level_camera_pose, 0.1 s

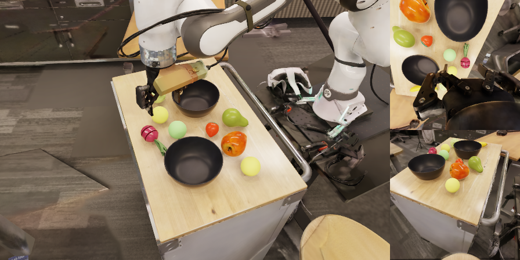R -87 573 580, 0 100 0, -80 0 -60, 87. Camera 728, 0 76 65, 100 0 0
R478643395500600500420500440087

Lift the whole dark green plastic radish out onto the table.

hold
